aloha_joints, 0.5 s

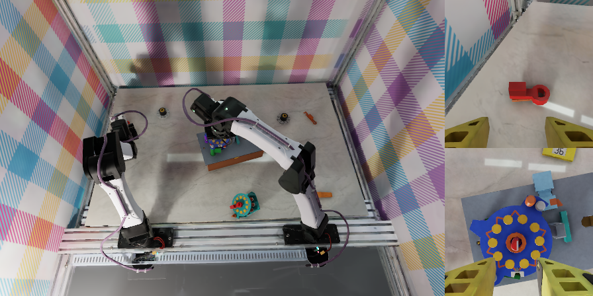R joints 52 121 128 -78 18 44, 330 26 210, 42 4 -91, 9 -100 -1, 32. L joints 15 116 50 39 -11 0, 476 466 40, 79 41 -47, 41 -91 -10, 42. Camera -162 21 959, 49 -1 -87, -2 -100 -1
[0.264, 2.029, 0.871, 0.675, -0.184, 0.008, 0.42, 0.900, 2.107, 2.227, -1.368, 0.312, 0.764, 0.32]

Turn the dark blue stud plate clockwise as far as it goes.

[0.266, 2.029, 0.900, 0.721, -0.178, -0.001, 0.41, 0.900, 2.107, 2.227, -1.368, 0.312, 0.764, 0.31]
